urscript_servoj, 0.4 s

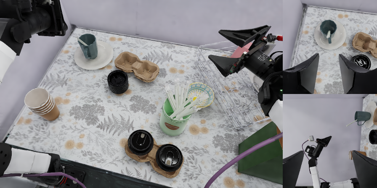R joints 1 92 67 25 -49 91, 430 -146 341, 64 77 0, 0 0 -100, 92. L joints 7 81 91 -37 0 0, 406 361 338, 88 12 -45, 14 -99 1, 40. Camera -31 -23 750, 51 13 -85, 24 -97 0
servoj([0.0095, 1.6001, 1.1738, 0.4341, -0.8612, 1.5884]) # right
rq_move(0) # right
servoj([0.1254, 1.4150, 1.5948, -0.6521, -0.0059, -0.0049]) # left
rq_move(146) # left

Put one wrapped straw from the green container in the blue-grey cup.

servoj([0.1260, 1.4432, 1.6084, -0.6782, -0.0030, -0.0101]) # left
rq_move(143) # left
